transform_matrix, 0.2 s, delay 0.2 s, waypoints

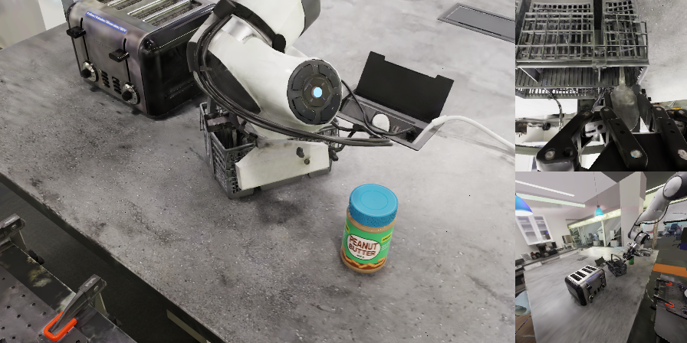R 528 -117 159, 40 67 -63, -86 52 1, 37. Camera -40 -599 699, 60 46 -66, 61 -79 0
matrix: -0.330 -0.855 0.399 0.528 -0.537 0.518 0.665 -0.117 -0.776 0.005 -0.631 0.159; gripper: 0.037

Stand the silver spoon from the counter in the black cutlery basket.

matrix: -0.336 -0.850 0.404 0.528 -0.543 0.526 0.655 -0.119 -0.770 0.001 -0.639 0.155; gripper: 0.000
